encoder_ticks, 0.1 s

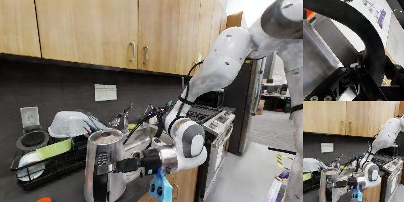R joints -8 17 45 -147 141 111 -137, 367 477 307, 30 95 3, -74 21 64, 35. Camera 60 539 558, 79 -58 -17, -59 -81 3
1962,2241,2565,371,3650,3315,485,35

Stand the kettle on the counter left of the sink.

1983,2278,2557,398,3644,3338,453,0
